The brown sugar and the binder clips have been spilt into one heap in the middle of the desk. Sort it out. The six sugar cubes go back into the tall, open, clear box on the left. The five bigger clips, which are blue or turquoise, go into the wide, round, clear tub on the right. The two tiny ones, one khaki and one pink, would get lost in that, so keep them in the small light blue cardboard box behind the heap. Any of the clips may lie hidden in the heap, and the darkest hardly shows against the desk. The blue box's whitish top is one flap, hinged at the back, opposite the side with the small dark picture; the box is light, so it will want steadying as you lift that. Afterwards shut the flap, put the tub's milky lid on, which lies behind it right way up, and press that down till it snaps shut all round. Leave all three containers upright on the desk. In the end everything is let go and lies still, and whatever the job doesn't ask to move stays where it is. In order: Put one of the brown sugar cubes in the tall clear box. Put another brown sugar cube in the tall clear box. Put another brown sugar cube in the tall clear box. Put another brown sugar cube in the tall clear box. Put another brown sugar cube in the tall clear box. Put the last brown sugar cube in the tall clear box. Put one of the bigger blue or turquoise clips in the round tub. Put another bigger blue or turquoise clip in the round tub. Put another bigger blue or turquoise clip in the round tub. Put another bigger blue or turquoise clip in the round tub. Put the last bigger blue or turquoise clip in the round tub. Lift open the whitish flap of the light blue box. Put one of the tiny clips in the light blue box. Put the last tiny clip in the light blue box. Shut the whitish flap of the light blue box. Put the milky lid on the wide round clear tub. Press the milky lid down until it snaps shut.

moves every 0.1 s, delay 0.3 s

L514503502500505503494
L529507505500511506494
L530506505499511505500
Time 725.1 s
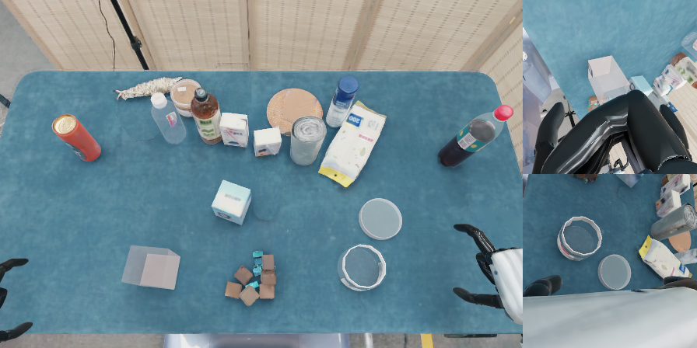C569 R586654269445575536494453588102e614584193 L396660255555576535499459591101e376585191

L529507504499510505494
L532508505499512507494
L529506505499511505500
L529506505500511505494
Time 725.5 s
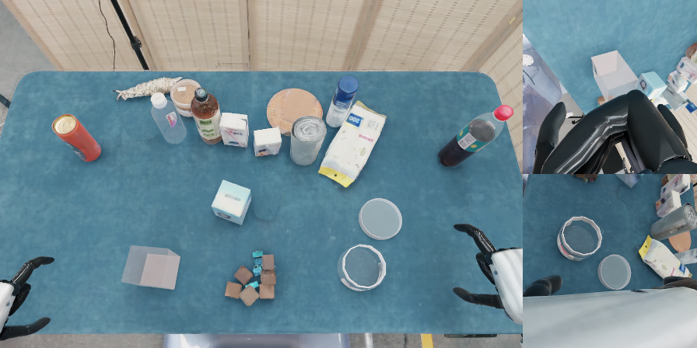C569 R586654269445575536494453588102e614584193 L406662257552581527515460591093e376585194

L532508505500512506493
L530506504499510504500
L529506504499510505494
L532507505500512507494
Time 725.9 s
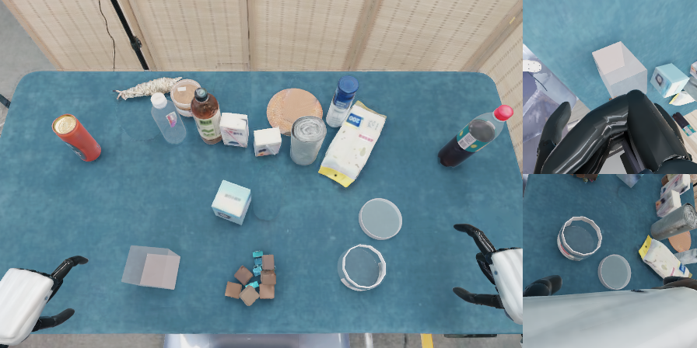C569 R586654269445575536494453588102e614584193 L419666259548586518534463587084e376586199

L528506505500510505500
L529506505499510505494
L533508506499512507494
L529505505499511505500
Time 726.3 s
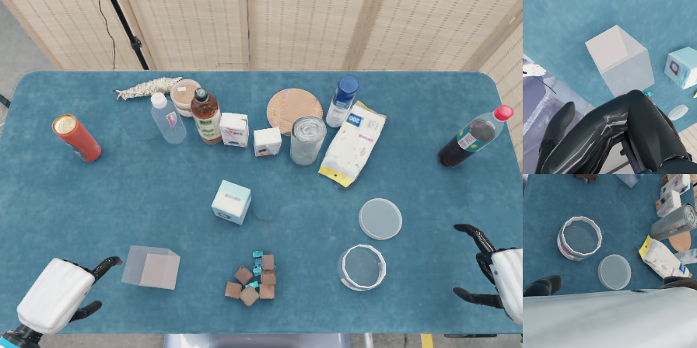C569 R586654269445575536494453588102e614584193 L431668261543590511549467581078e377586205

L528506504499510505495
L532508506500512507494
L530506505499510505500
L529507504499510505496
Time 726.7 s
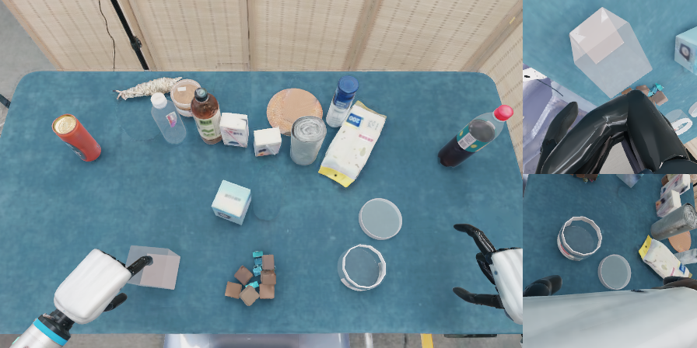C569 R586654269445575536494453588102e614584193 L442671263534594503564474572068e379586212

L532510505499512506500
L529507504499510505500
L528508504499510505500
L532511504499512506500
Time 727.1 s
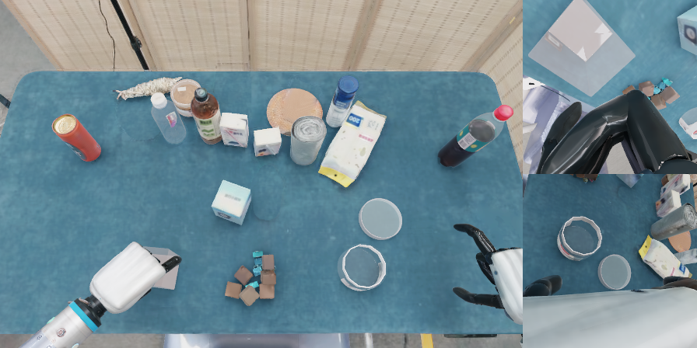C569 R586654269445575536494453588102e614584193 L455675265526597498577481561061e383587221

L528509504500510505500
L528510504499510505494
L531513505499512507494
L528509504500511506500
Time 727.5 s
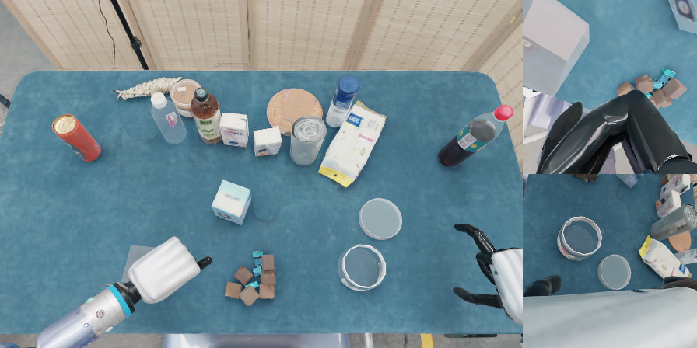C569 R586654269445575536494453588102e614584193 L466678267517598494586488549061e388588231

L527511503499511506500
L530514504499512507500
L528511503500510505500
L528512502499510505500
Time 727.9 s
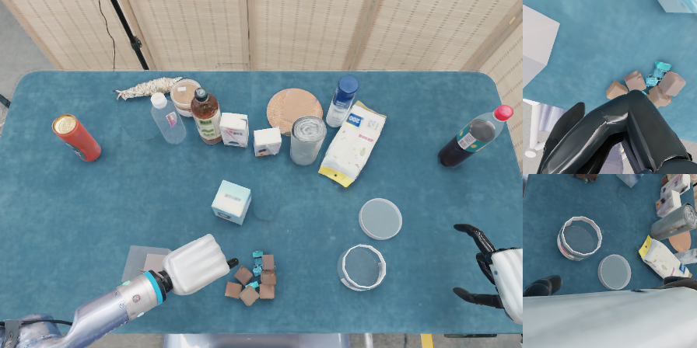C569 R586654269445575536494453588102e614584193 L477683269506599491594497535055e397589240

L527514503499511506500
L527511503500511505500
L516506500500506503500
L513505500500505503500
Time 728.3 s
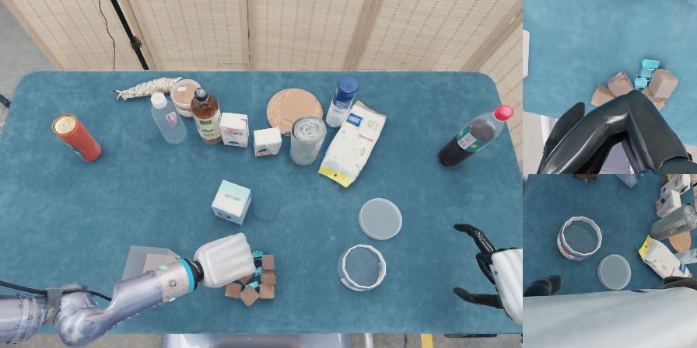C569 R586654269445575536494453588102e614584193 L488689271497599490598506521055e407590248

L513507501499505503500
L514506501500506503500
L511505501501505503500
L509503500500504502500
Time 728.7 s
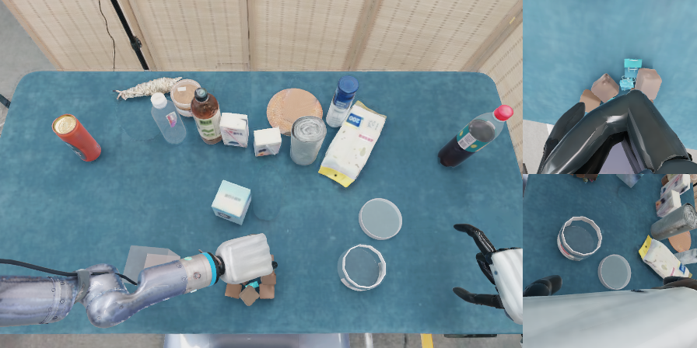C569 R586654269445575536494453588102e614584193 L494692272491599489599510513055e415591251

L508503500500503501500
L506503501500503501500
L506503500500502501500
L506502501501503501500
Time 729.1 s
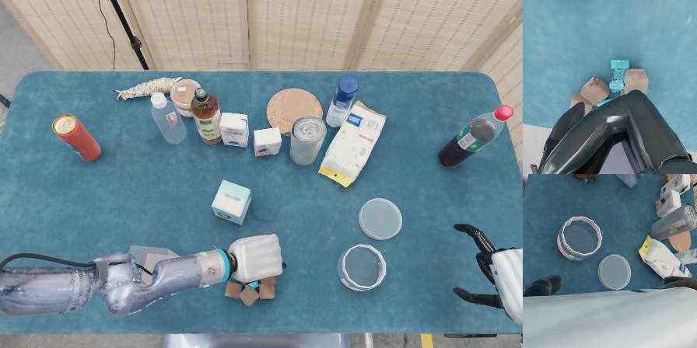C569 R586654269445575536494453588102e614584193 L497693272487599491599513507055e419592253

L507503499499502501500
L504502501
L502500499
hold
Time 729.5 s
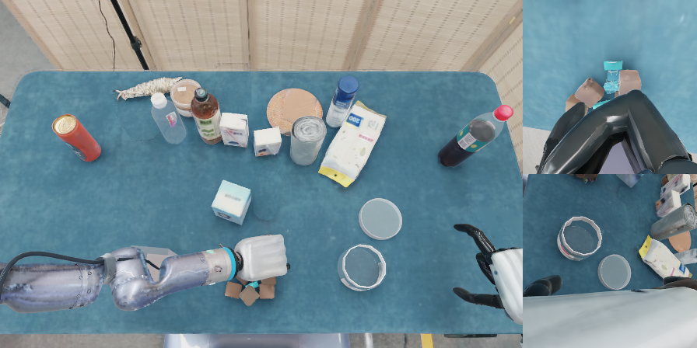C569 R586654269445575536494453588102e614584193 L499694272486598490599515505055e420593253

hold
hold
hold
L505505493501501500493
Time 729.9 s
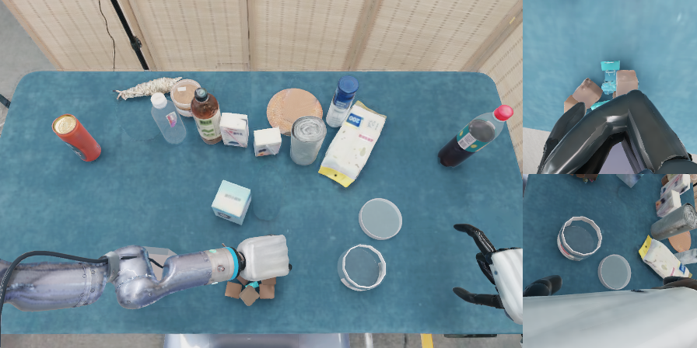C569 R586654269445575536494453588102e614584193 L500694272485598490599515504055e422594254

L509510487501501501493
L510512482
L508509486
L505505491
L503506495
L501508498
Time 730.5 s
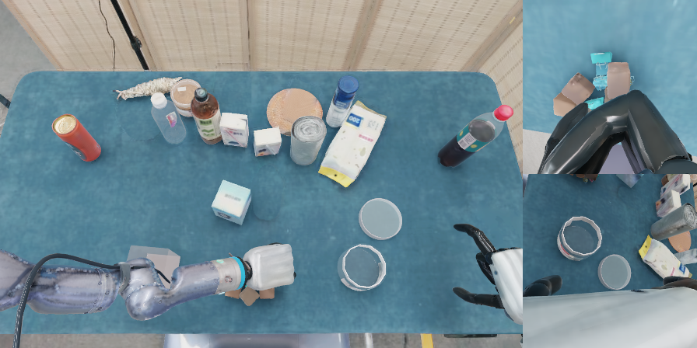C569 R586654269445575536494453588102e614584193 L503698267484598492599516503047e426595255

L500508498
L500507498
L500507498
L500507498500499500489
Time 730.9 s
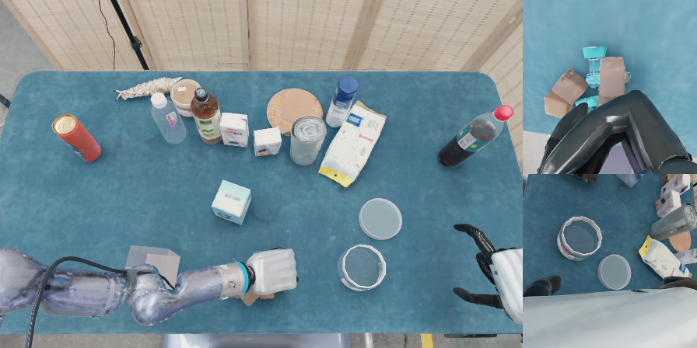C569 R586654269445575536494453588102e614584193 L504700266484598492599516503047e428597255

L500507499500499500489
L500505499
L500503499499500500468
L500502499499500500467
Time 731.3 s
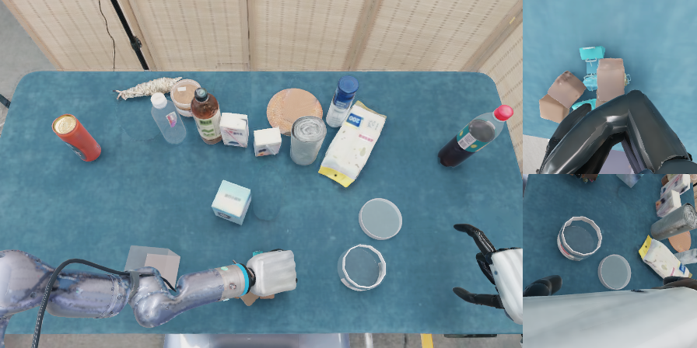C569 R586654269445575536494453588102e614584193 L504703266484598492599516504035e429598255

L499501499500500500475
L499501499500500500475
L499501499499500500475
hold
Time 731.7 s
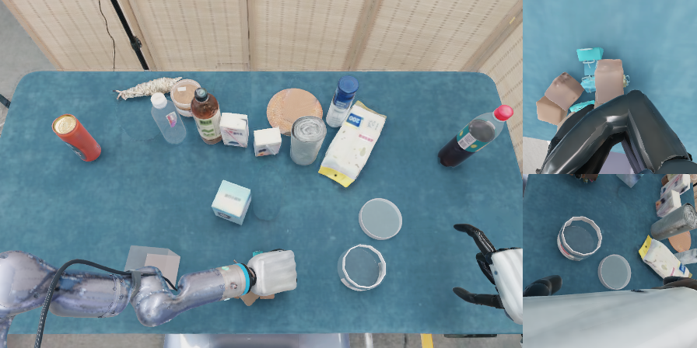C569 R586654269445575536494453588102e614584193 L504703266484598492599516503030e429599255

hold
hold
hold
L499485499
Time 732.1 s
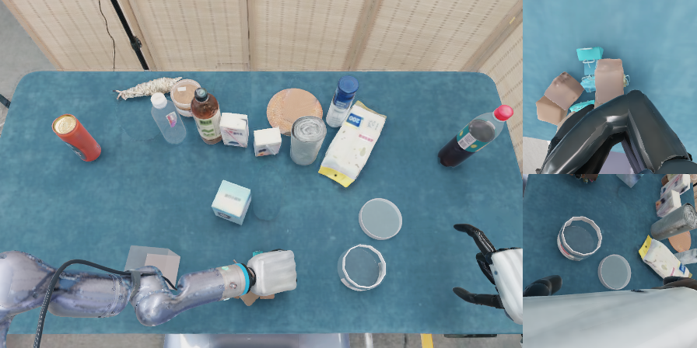C569 R586654269445575536494453588102e614584193 L504703266485598491599516504030e428599255

L499470499
L493460506501497497490
L483459508501494495490
L473470509500491493490
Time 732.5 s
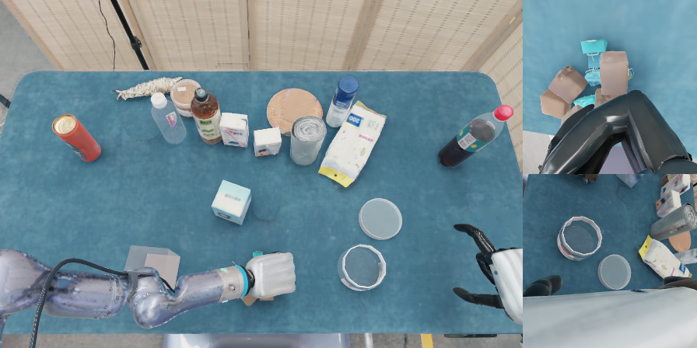C569 R586654269445575536494453588102e614584193 L503698264484598490599517503030e426595255

L469480509501490492490
L466485507500490493490
L478489506500493495490
L477488507501494495490
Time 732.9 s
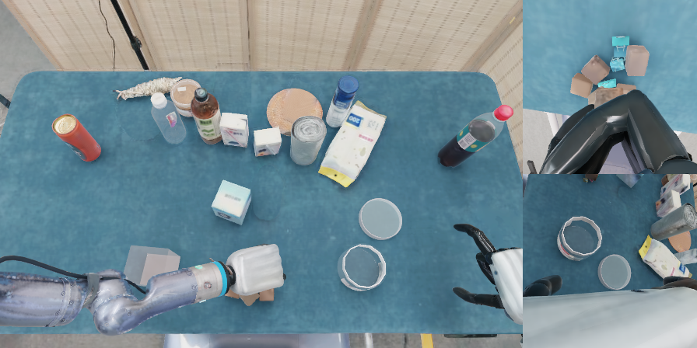C569 R586654269445575536494453588102e614584193 L494687266494599488599508513030e415586251

L473485505500492492490
L466485508501491493490
L477488505501494495490
L477488505501494495490
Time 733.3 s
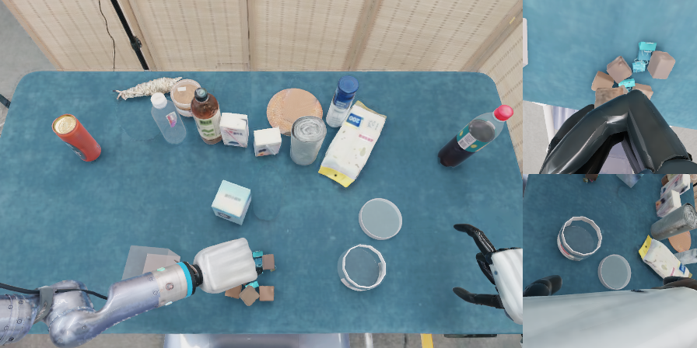C569 R586654269445575536494453588102e614584193 L483682267504599486597500525030e403585244

L472486505500492493490
L465485507501491493490
L477489505501494495490
L477490504501494495490
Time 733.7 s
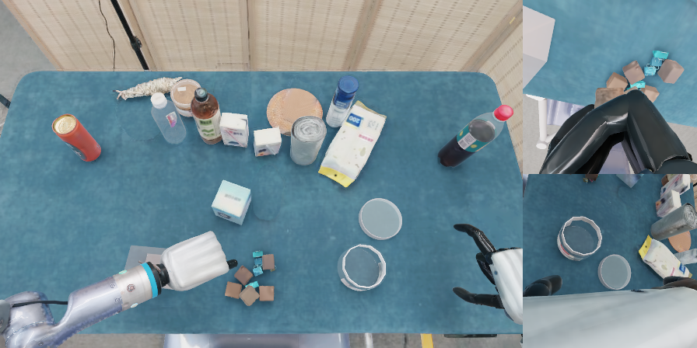C569 R586654269445575536494453588102e614584193 L472677268514598485593492535030e394583237

L471488504500492493490
L465489506500491494490
L477491504501494496490
L482496503501495496490
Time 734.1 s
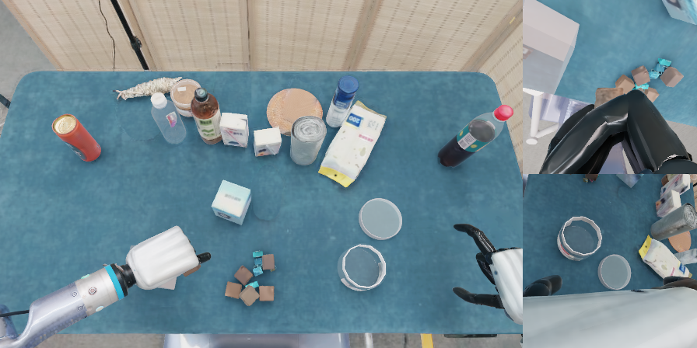C569 R586654269445575536494453588102e614584193 L460673270525596487587484546030e389581230

L483500503500495495490
L483502502500496496490
L488500501500497497490
L491500502500497497490
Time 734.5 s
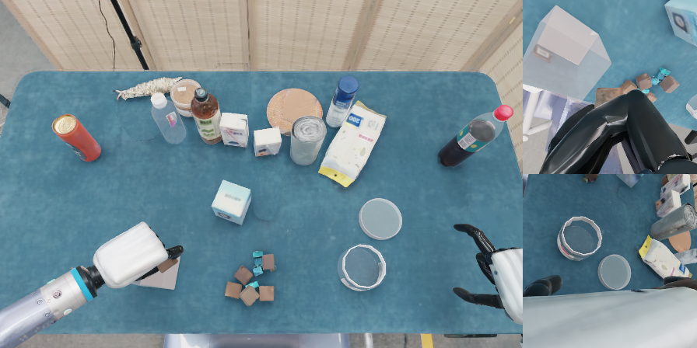C569 R586654269445575536494453588102e614584193 L450672271532594489582479554030e386581226

L493499502500498497490
L494499501
L496499500501499499490
L496499500501498498490
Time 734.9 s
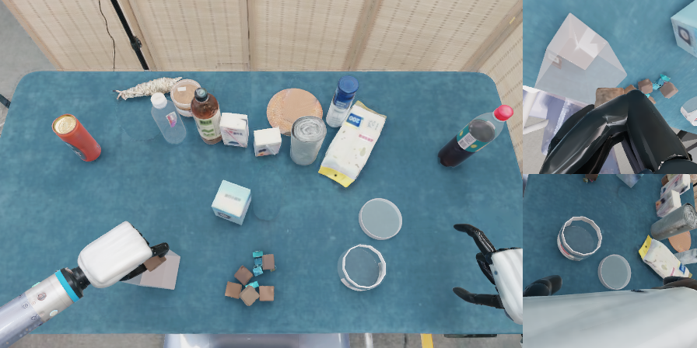C569 R586654269445575536494453588102e614584193 L446673271536593490578476558030e384583224

L496499501
L495499502500499498490
L498499501
hold
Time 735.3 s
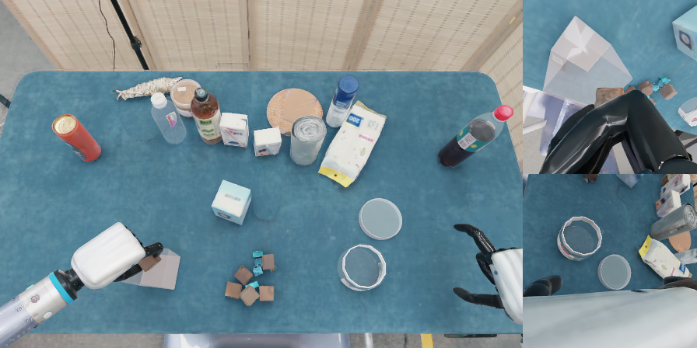C569 R586654269445575536494453588102e614584193 L443673272537592491577475559030e384584223

L502498500
L501498500
L501498500
hold
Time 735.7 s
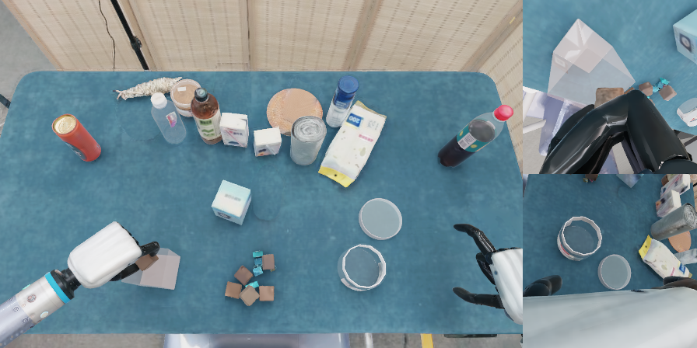C569 R586654269445575536494453588102e614584193 L442673272538592491576474560030e383585223

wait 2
L500511501
L500523501
L502529498
L503528498
L502516498500500500515
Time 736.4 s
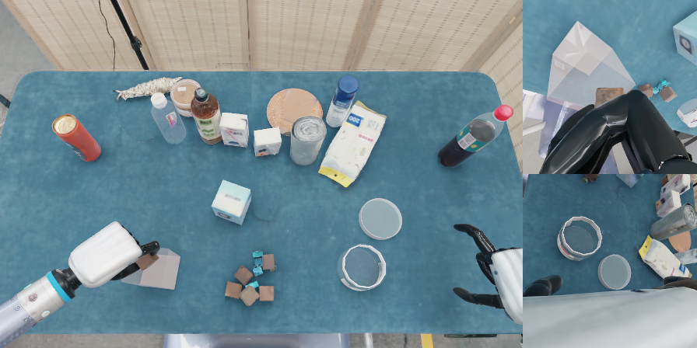C569 R586654269445575536494453588102e614584193 L442678272538592491576474560030e384588223

L502505498500500500515
L501501500500500500511
hold
hold
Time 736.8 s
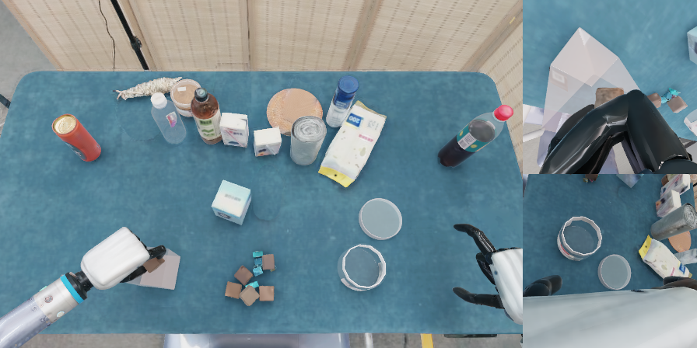C569 R586654269445575536494453588102e614584193 L442685272538592491576474559033e384596223

hold
hold
L509483501499502501500
L518465502498504503500
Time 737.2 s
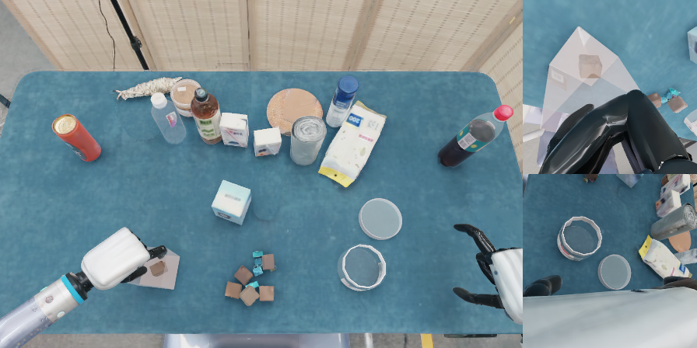C569 R586654269445575536494453588102e614584193 L443685272538592491576474560034e384594224

L526473506499507504500
L530493506499509506500
L535501503498509506500
L525499503498506503500
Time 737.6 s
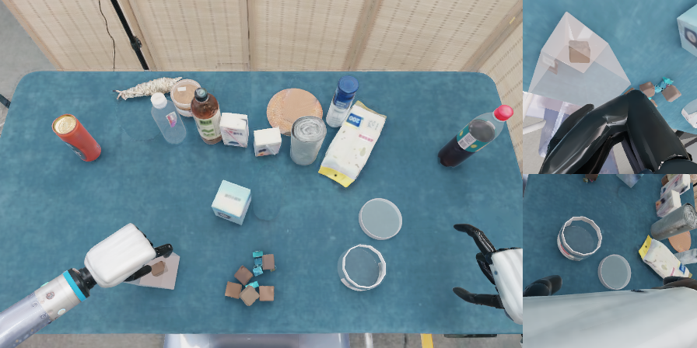C569 R586654269445575536494453588102e614584193 L450676272535593487580477556034e386587227

L524503503498506503505
L530508503498508505505
L537508503497510505500
L525505502498507504500
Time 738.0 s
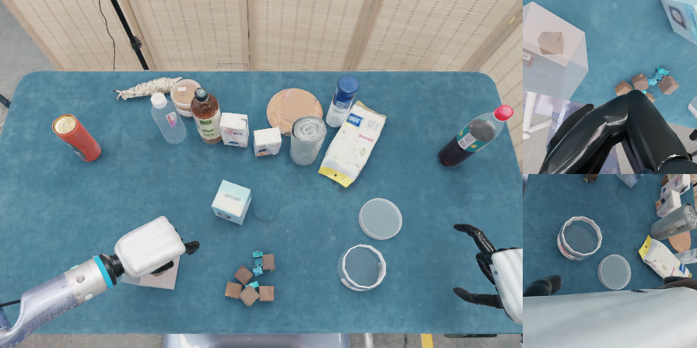C569 R586654269445575536494453588102e614584193 L461677274527594481586485548035e391583234

L524508502499507504500
L529513502498508505500
L536513502497509505500
L524509502498506503500
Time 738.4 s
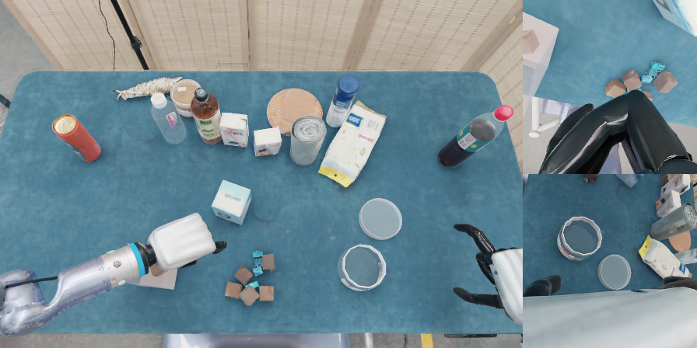C569 R586654269445575536494453588102e614584193 L472681275518595476592492538036e399584241

L524509501498507503500
L528514502498508505500
L534514501499510505500
L524510500498507504500
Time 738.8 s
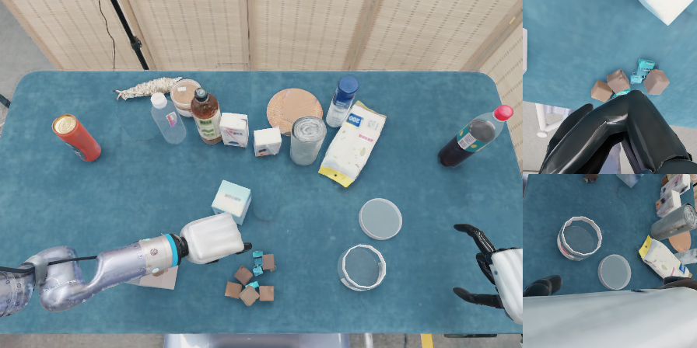C569 R586654269445575536494453588102e614584193 L483685276510595470596499530036e409586248

L519509500499507503505
L517509501499506503505
L517508499499506503500
L514506500500505502500
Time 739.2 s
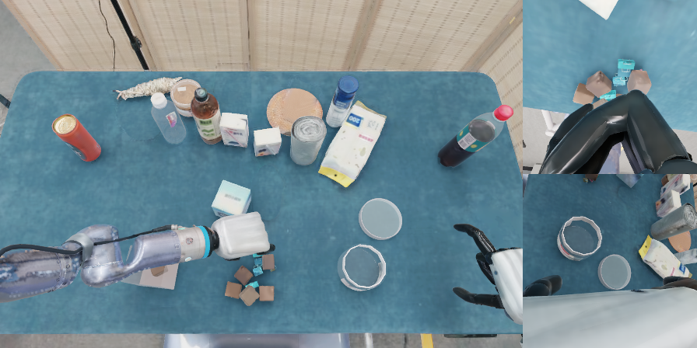C569 R586654269445575536494453588102e614584193 L494690277502594467598505520036e421588254

L511505500500504502500
L509504499499503502500
L508503500
L506502500500502501500
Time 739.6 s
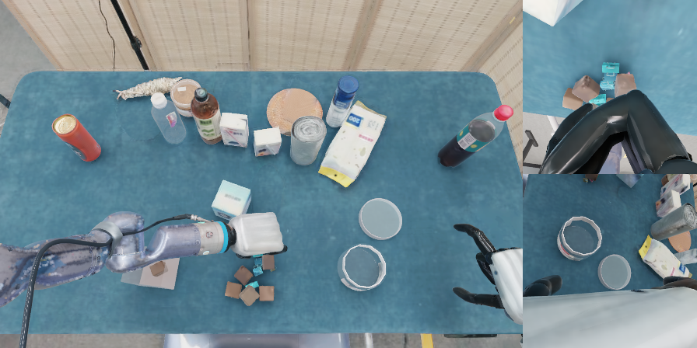C569 R586654269445575536494453588102e614584193 L500692278497594466599508514037e429589256

L505502499
L506502500500502501500
L506503500500502501500
L504502500
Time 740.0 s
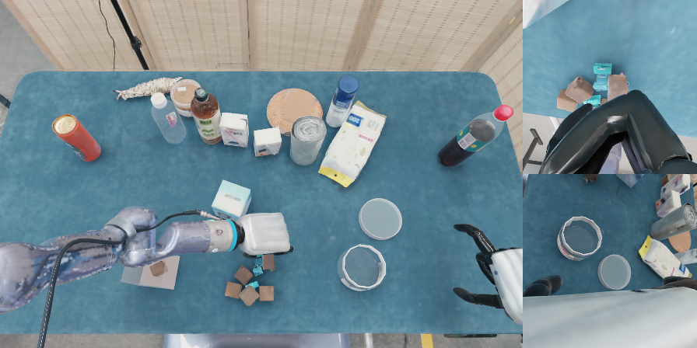C569 R586654269445575536494453588102e614584193 L502693278495594466599510512037e434589256

L501501498
hold
hold
hold
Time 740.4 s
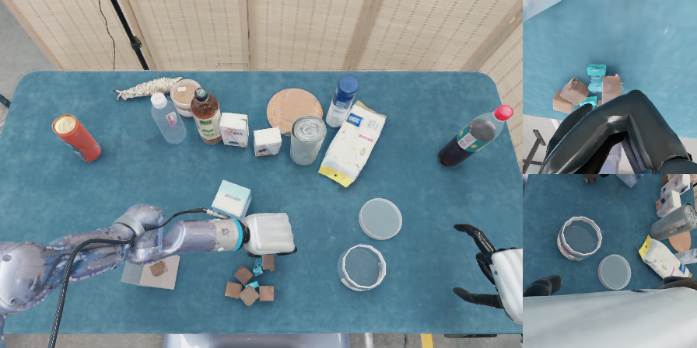C569 R586654269445575536494453588102e614584193 L504694278494594466599510510037e436590257

hold
L500506497
L500512494
L500514492
L500511494
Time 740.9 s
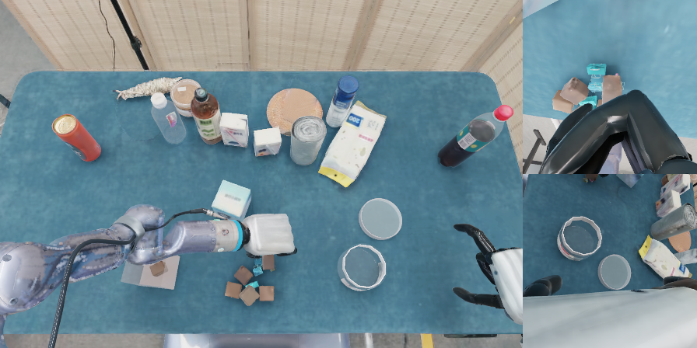C569 R586654269445575536494453588102e614584193 L504695278493594467599510510037e435591257

L500508496
L500507497
L500506499
L500506499
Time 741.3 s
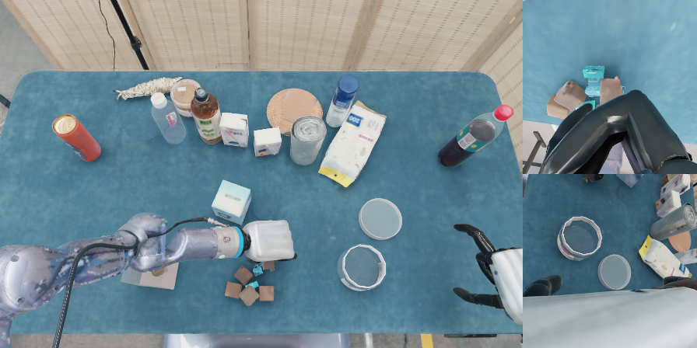C569 R586654269445575536494453588102e614584193 L504699275493594466599511509037e435594256

L499507499
L499507499
L499505499499501500486
L500502498499501500486
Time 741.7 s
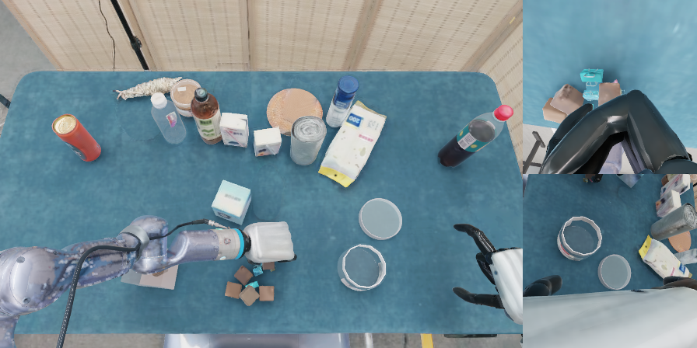C569 R586654269445575536494453588102e614584193 L504701275494594466599510510037e435596256

L501501499500501500468
L501500499500500500475
L500500499500500500482
L500500499500500500482
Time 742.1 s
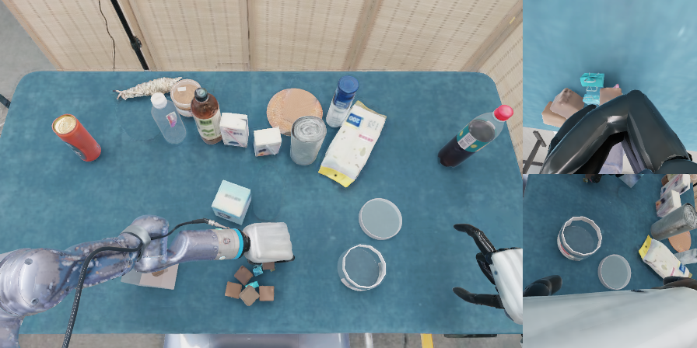C569 R586654269445575536494453588102e614584193 L504703275493594465599511509023e436597256

L500500501500500500482
hold
hold
hold
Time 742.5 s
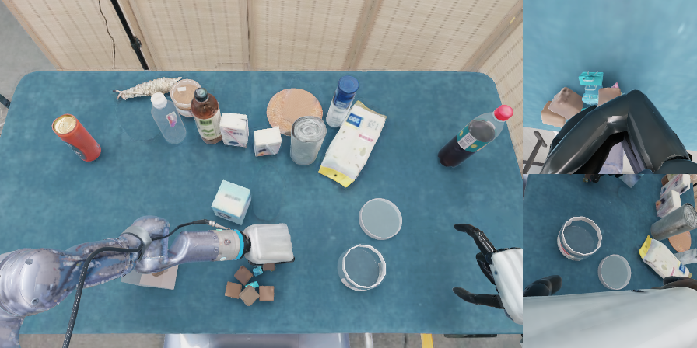C569 R586654269445575536494453588102e614584193 L504703275493594465599511509023e436597256

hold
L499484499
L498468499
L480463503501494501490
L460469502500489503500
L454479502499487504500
